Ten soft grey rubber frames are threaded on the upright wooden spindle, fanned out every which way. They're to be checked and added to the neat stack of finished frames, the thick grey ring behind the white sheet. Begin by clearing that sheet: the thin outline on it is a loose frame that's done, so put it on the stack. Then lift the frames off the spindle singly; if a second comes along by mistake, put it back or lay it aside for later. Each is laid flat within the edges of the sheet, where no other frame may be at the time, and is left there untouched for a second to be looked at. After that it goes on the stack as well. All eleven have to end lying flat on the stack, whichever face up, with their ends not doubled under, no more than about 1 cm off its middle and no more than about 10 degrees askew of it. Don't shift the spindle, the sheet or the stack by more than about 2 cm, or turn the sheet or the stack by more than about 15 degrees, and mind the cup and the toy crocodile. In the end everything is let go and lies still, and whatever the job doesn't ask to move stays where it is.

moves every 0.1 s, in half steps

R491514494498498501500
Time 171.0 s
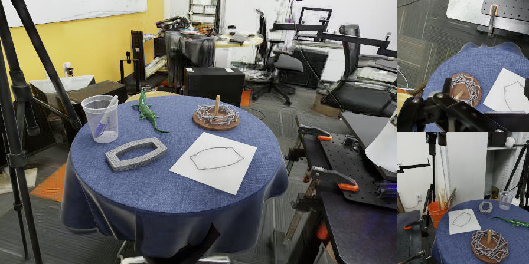C531 R553500401523594526502526403088e655421364

R483528485495494503500
R460562467492492506500
R445592451487488506500
R429620435486486507500
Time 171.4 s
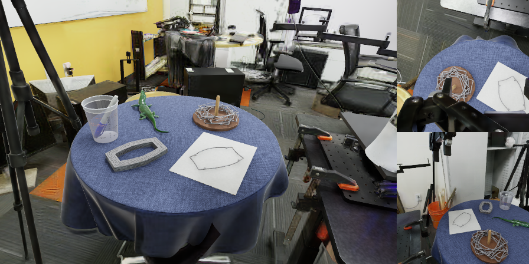C531 R547508397519595524506523403088e652420365

R420636429486486507500
R415644425484486508500
R413644421483486507500
R414644423483486507500
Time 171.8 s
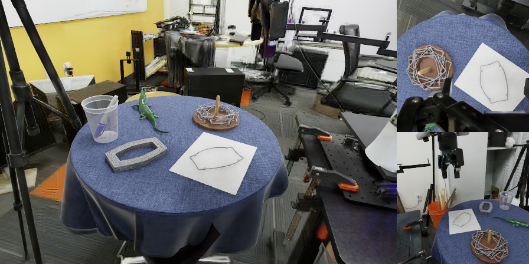C531 R535529387513598518515516402088e638417368

R414644423481486508500
R418650430481486508500
R423656434481486508500
R441650448481484508500
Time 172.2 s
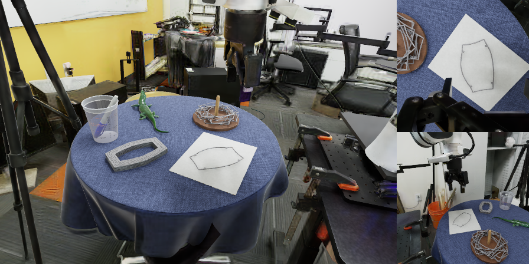C531 R524551376507599511521509403088e618418370

R454644461481484508500
R473614477483484507500
R482586488486486507500
R489556498487488506500
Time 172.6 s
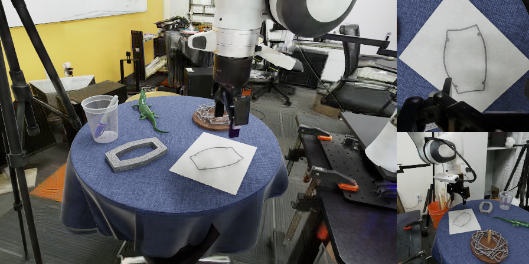C531 R520568372504600504528503404088e603421371

R492534503488490508500
R495516506492492506500
R496504505496496505500
hold
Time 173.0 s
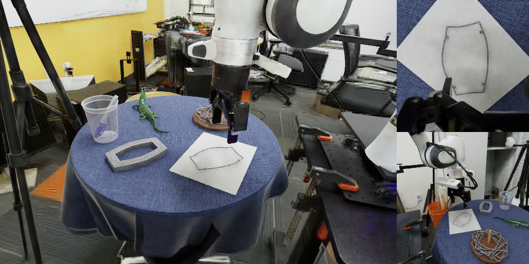C531 R519573372502600500532500405088e599423372

hold
hold
hold
hold
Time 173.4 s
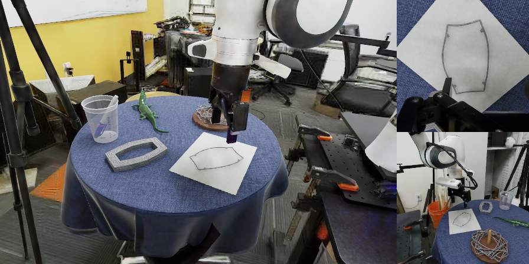C531 R519573372501600500532500405088e599423372

hold
hold
hold
hold
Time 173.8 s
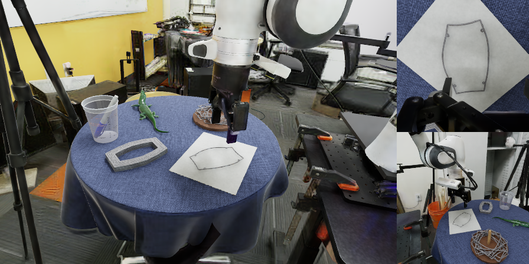C531 R519573372500600499532499405088e599423372

hold
R500516493500500500460
R500536486500500500460
R496572476500502500460
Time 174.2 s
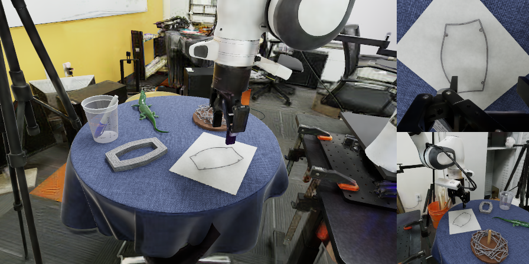C531 R519574371499600499533499405070e598424372

R493606468499502498460
R492612474501502497460
R491606480502502496465
R486582490503502498474
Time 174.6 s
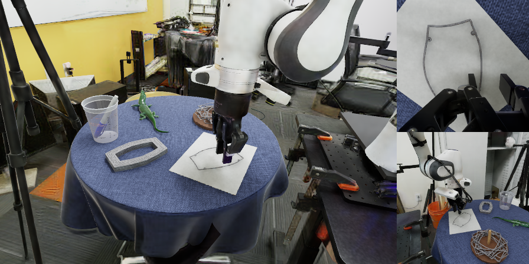C531 R521587367500600497532498405031e589428373

R480560499503502498484
R481540503504502499494
R481530503
R483522504
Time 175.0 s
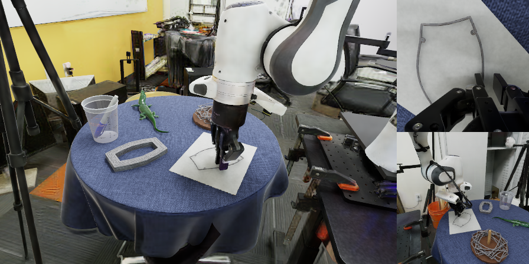C531 R520592367500600497532497405020e584432373

R485518503
R486516505
R488516503
R489514502
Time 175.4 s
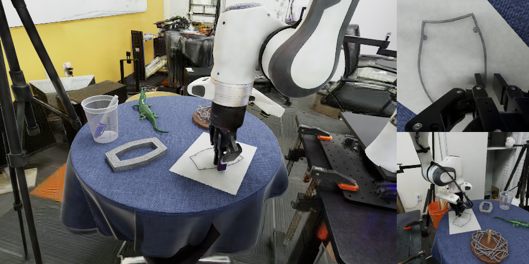C531 R519593368500600498532499405020e582432373

R493512500
R496506501
hold
hold
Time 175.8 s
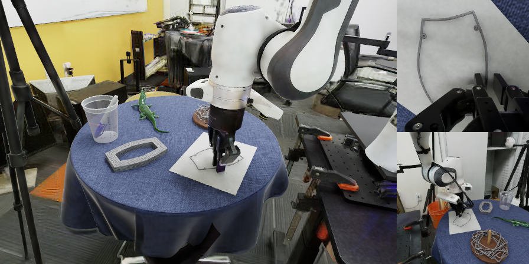C531 R519593367500600499531499405020e581433372

hold
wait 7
R498500501499500498480
R498498501499500498480
R500500500499498498483
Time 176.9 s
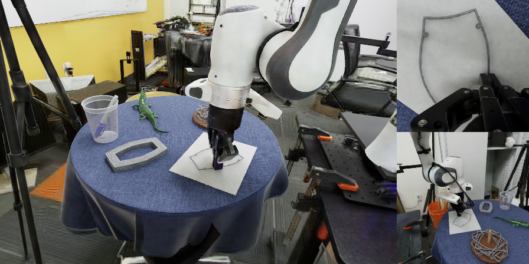C531 R518593368500600499531500405004e581433372

R503500498499498498493
R505486497
R505472497
R496438498499496498500
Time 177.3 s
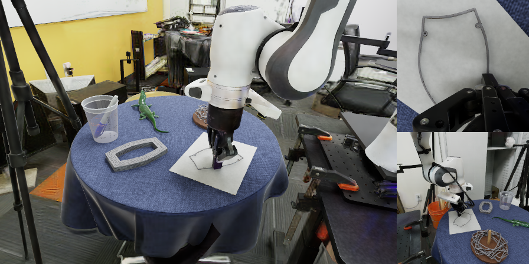C531 R518593368499600499531500405002e581433372

R487402499499492498498
R440392500499488498498
R399396504499484498498
R360426503498482497498
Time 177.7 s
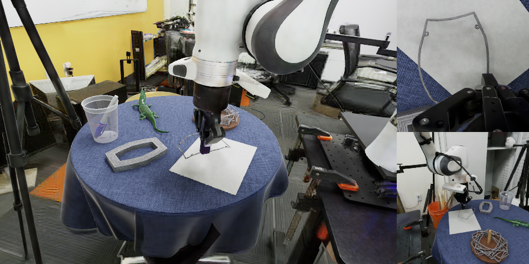C531 R509582368499600500535501406002e587430372

R336458500498480497498
R332486498497478495498
R335506496496476493498
R364516496496476493498
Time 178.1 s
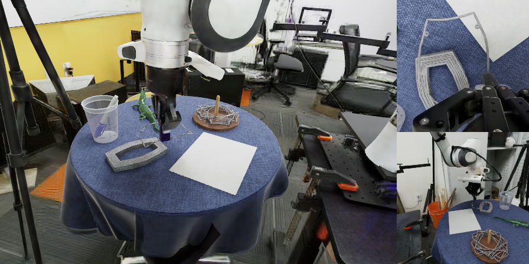C531 R483575368498600501545502411002e578436373

R391514497496478493498
R426508497497480495498
R450500498497482495498
R472494497496486498498
